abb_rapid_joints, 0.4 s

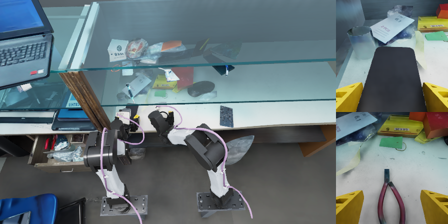R joints 41 113 61 17 33 20, 436 34 59, 88 3 -48, 4 -100 1, 69. L joints 3 108 30 61 10 4, 437 213 46, 95 -12 -29, -13 -99 -1, 70. Camera -132 -1 956, 54 0 -84, -4 -100 -3
T_ROB_R: MoveAbsJ [40.9,113.0,61.0,17.5,33.1,20.0], vmax, fine, tool0;
T_ROB_R: g_MoveTo 68.6;
T_ROB_L: MoveAbsJ [3.2,108.1,29.9,60.7,9.7,3.6], vmax, fine, tool0;
T_ROB_L: g_MoveTo 70.4;

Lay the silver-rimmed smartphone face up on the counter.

T_ROB_R: g_MoveTo 69.6;
T_ROB_L: MoveAbsJ [3.2,108.1,29.9,61.5,9.7,3.1], vmax, fine, tool0;
T_ROB_L: g_MoveTo 65.5;
